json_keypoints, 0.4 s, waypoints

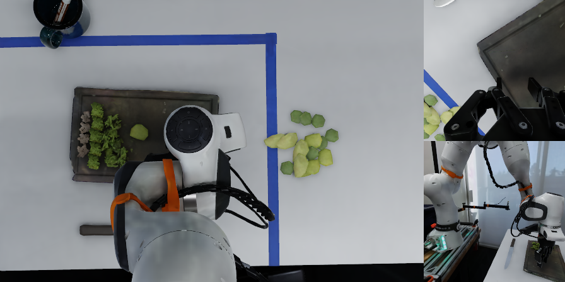R 512 -17 58, -2 -1 -100, 67 74 -2, 49. Camera 450 -32 1117, 7 -1 -100, -15 -99 0
{"arm": {"points": [514.0, -15.7, 178.4, 488.7, -42.5, 59.1, 534.5, 8.5, 57.7]}}

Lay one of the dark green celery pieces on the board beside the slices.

{"arm": {"points": [454.9, -165.5, 180.5, 422.3, -177.0, 60.5, 487.4, -155.2, 60.4]}}
